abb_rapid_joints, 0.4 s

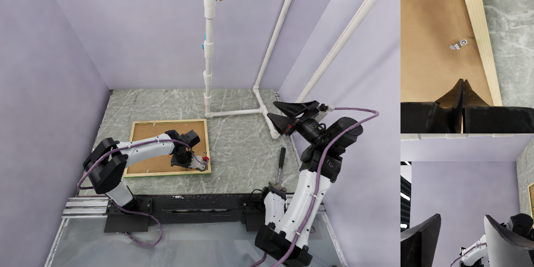R joints -33 43 58 -16 -63 89, 230 -256 422, 86 50 -1, -1 0 -100, 52. L joints -52 97 63 -52 6 52, 183 89 54, -4 -13 -99, -97 24 1, 0. Camera -123 6 855, 52 -3 -86, -2 -100 2
T_ROB_R: MoveAbsJ [-33.2,42.8,57.6,-16.3,-63.2,89.3], vmax, fine, tool0;
T_ROB_R: g_MoveTo 52.5;
T_ROB_L: MoveAbsJ [-51.7,96.7,62.7,-52.2,6.3,51.9], vmax, fine, tool0;
T_ROB_L: g_MoveTo 0.0;

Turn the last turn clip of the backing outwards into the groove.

T_ROB_L: MoveAbsJ [-51.7,96.8,64.6,-50.4,9.4,53.4], vmax, fine, tool0;
